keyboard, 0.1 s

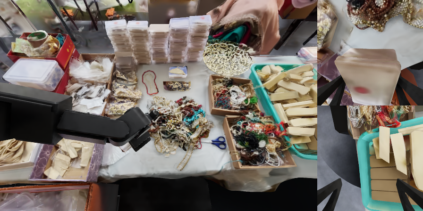R 617 425 176, -24 93 -26, 14 30 94, 90. L -112 523 171, -27 96 8, 63 24 -74, 77. Base. Camera 648, -1 87 50, 100 1 0

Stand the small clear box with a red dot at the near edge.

R> x1 L> d11 f4 s14 x41
